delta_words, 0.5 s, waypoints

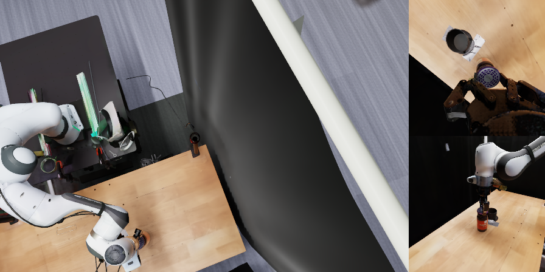R -314 1399 -201, -1 100 -2, 38 2 93, 66. Camera 1545, 0 98 21, 100 0 0

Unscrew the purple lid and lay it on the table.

R left 179 down 23 near 61 tipaway 1 cw 25 tipright 1 close 40
